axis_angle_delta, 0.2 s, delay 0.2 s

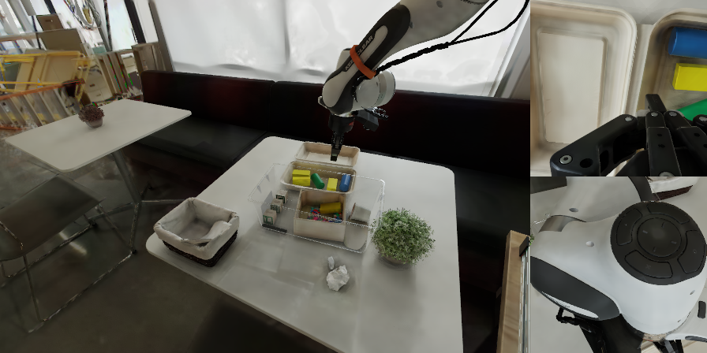R 602 -248 82, 10 -2 -99, -41 91 -6, 0. Camera 270 473 542, 56 -61 -56, -77 -64 -7

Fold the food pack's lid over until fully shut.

position: -3.2 -6.9 -0.2; rotation: 0.47 -0.71 0.52 23.4
